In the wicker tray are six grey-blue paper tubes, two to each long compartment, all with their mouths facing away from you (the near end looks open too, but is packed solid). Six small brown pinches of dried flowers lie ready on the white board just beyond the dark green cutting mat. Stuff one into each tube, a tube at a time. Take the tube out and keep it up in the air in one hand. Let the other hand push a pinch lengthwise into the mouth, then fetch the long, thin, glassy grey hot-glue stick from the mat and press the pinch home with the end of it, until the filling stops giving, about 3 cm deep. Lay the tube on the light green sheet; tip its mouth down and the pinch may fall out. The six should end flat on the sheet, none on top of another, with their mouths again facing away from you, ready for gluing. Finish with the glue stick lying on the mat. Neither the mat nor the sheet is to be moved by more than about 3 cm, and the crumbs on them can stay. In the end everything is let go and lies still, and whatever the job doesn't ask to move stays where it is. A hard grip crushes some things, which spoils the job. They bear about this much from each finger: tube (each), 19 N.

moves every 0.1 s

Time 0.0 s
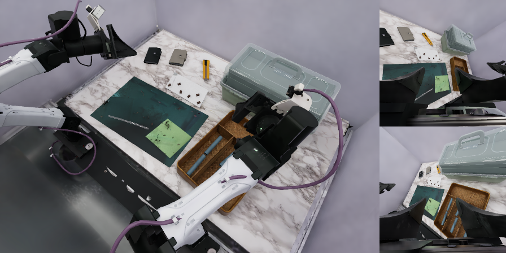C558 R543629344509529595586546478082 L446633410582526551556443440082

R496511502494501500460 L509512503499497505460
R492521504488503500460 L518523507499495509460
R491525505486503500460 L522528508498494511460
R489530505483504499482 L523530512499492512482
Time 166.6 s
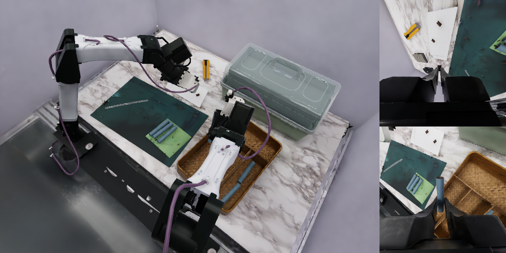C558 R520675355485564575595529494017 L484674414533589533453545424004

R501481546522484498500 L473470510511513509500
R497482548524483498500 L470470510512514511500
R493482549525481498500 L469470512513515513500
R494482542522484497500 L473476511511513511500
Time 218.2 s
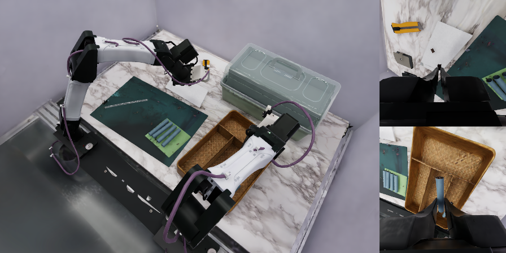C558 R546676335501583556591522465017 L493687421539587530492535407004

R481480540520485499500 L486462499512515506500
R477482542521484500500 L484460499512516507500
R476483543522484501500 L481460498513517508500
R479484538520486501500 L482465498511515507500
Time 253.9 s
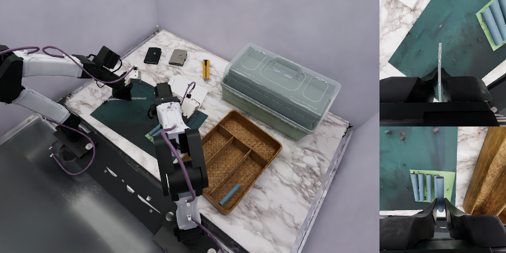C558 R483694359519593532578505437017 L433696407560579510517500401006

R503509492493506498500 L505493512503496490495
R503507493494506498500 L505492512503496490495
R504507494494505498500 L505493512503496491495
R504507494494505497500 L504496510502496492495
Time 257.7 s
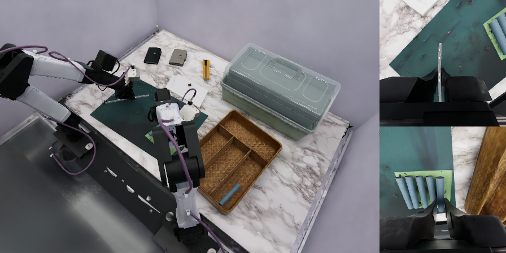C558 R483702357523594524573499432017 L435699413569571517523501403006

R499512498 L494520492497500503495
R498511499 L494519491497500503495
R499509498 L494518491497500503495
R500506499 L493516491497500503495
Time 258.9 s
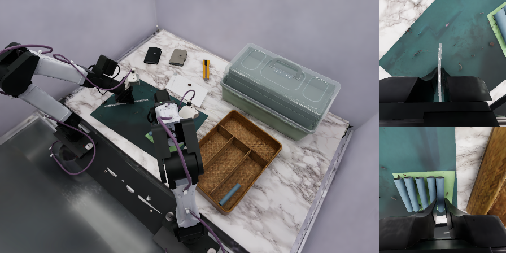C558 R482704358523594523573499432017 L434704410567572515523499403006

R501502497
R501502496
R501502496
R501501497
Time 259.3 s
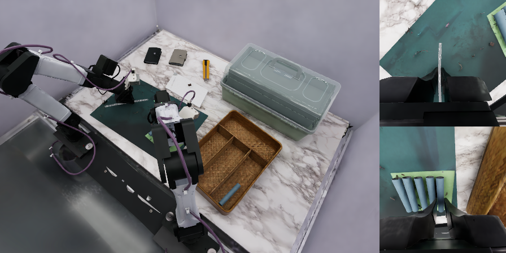C558 R483705357523595523573498432017 L434704410567572515523499403006

hold
hold
hold
R500491500500500500514 L499491500500499501521
R500482500 L499483500500499501521
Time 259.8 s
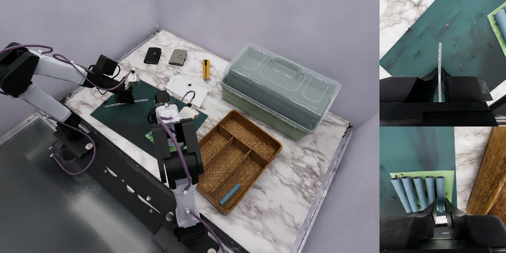C558 R483705357523595522573498432024 L433704410567573515523499403016

R501465499 L504467506500498500519
R502447500501501500491 L511452514
R507437497503501501490 L525457519501498499500
R513435490504502501493 L531472517
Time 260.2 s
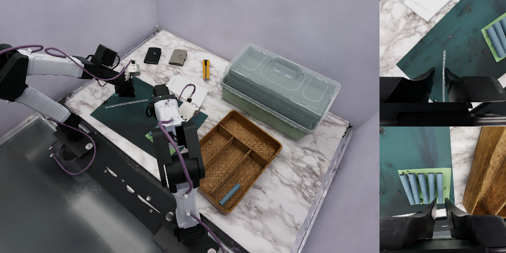C558 R483695356523595522573498431021 L438693415568571518524501403026

R519442480 L534491511498497502500
R516460482 L523501506496497503500
R521472479 L525499511498496501500
R525481474499500500500 L531493517501496499500
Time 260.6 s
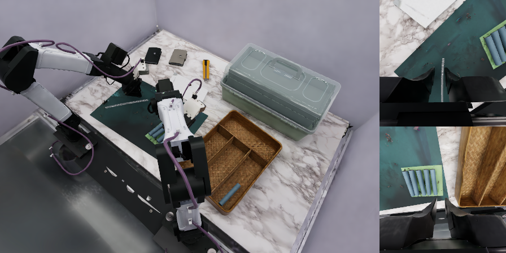C558 R487684351524594523571499429020 L444695415565574515525498403026

R532483467 L540492520502497498500
R526487470 L535491517503498497500
R524491470 L535491518503497497500
R522497469498497501500 L536491519503497497500
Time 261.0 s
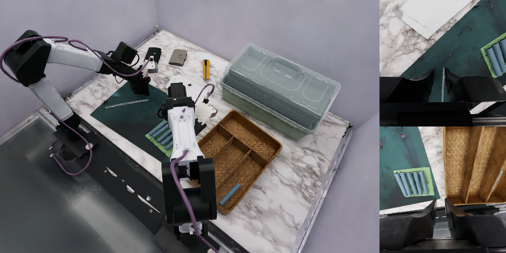C558 R496681343526594523569499428020 L453696419564575515526497404026

R527502463498497502500 L543492521503497497500
R522498472500498502500 L536492518503497497500
R521495476501497503500 L535492517503497497500
R520496476501496503500 L536492517502497497500
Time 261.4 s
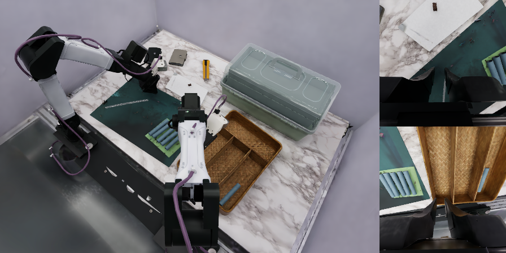C558 R505681333526594521567498426020 L462697422564575517528498404026

R525500469500496503500 L543492520502497497500
R519500475501496502500 L536492516502498497500
R518498477502495502500 L535493515502498498500
R519499477502494502500 L535493515502497498500
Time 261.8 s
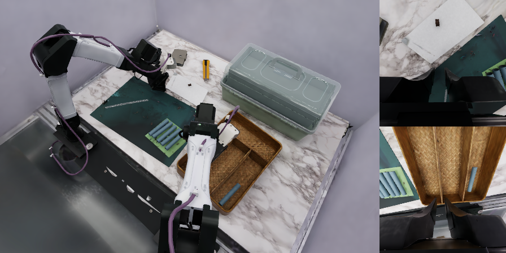C558 R512682324526594520566498425020 L471698426564574518529498404026

R524501471501495503500 L542494518502497498500
R520500478501496503500 L533495513502498498500
R518499479502494503500 L532496511
R518501478501493503500 L532497512501497500500
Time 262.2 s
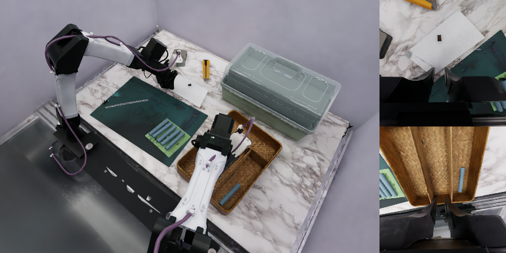C558 R520682316526594520565498424020 L480698430565574520530499405026

R521503473501493503500 L538496515
R519500478502494502500 L533496512
R514502485502492502500 L525497508
R512504489502491502500 L520498507
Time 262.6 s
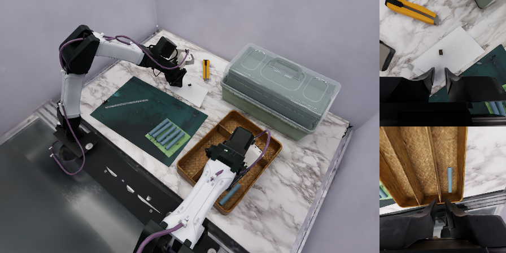C558 R528683307526595519564498423020 L489699433565573521531500405026

R511507491502492502500 L521497507
R512506493503494501500 L520497506500498500500
R510503498504494501500 L518497504
R508502500505494501500 L515496503
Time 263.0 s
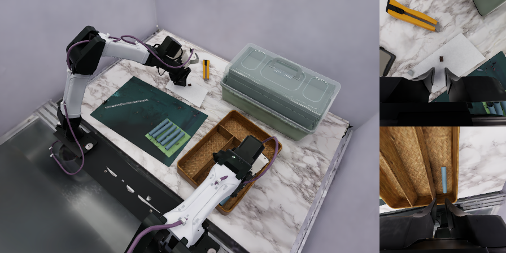C558 R531685303524595518565498424020 L494699435564573521532500405026

R507501501505494500500 L514495503
R506502501504495501500 L513495503
R506502502504495501500 L513495503
R507501502504496500500 L513496503
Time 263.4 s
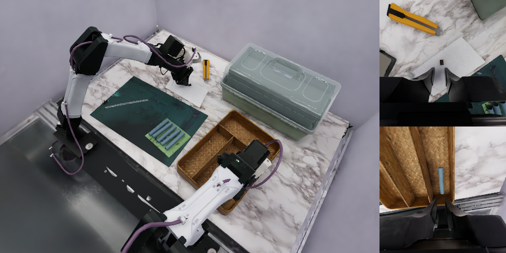C558 R533686301524595518565498424020 L496699436564574522532499405026

R505501503504496500500 L511496502
R502501504504496501500 L509496501
R500500506504496501500 L507495501
R500500506504496501500 L507495501
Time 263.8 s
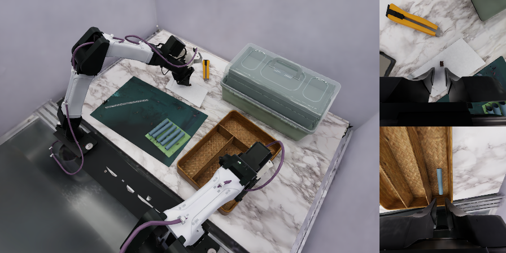C558 R534686301524595519566498425020 L497700436564574521533499405026

R500500506504496501500 L507494501
R500500506504496501500 L506495501
R500500505503497501500 L504497499
R500499504502498501500
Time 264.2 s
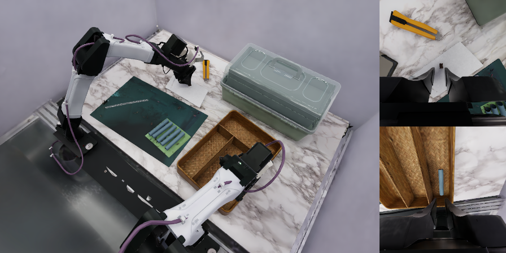C558 R534686302523595522568500426020 L499698437565573522533500405026

R500500503
hold
hold
hold
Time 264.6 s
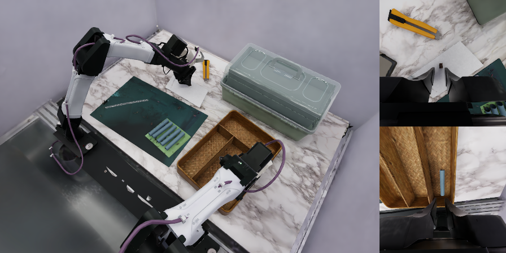C558 R534686302522595523569501427020 L499699436564574522533500406026

hold
hold
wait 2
R499513497498500498505 L500504501
R498527494497500496505 L501507501500499499500
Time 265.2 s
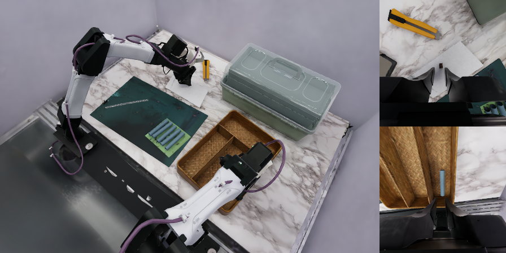C558 R534688302522595522568501427023 L499699436564574522533500406026

R497535492496500495500 L501510501
R499535493496500495500 L501512501
R504526499499500494500 L500512500
R508521503501500494500 L499512500
